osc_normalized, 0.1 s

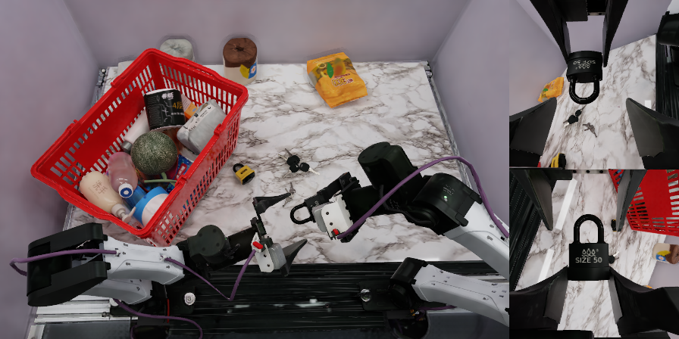R 146 -98 226, 13 72 -69, 78 36 52, 57. L 124 -33 195, 31 -94 13, -78 -33 -54, 104. Camera -162 56 938, 49 -1 -87, -2 -100 0

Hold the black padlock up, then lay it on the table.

[0.000, 0.000, 0.000, 0.000, 0.000, 0.000, 0.68, 0.010, -0.037, 0.010, -0.002, 0.001, -0.003, -1.00]
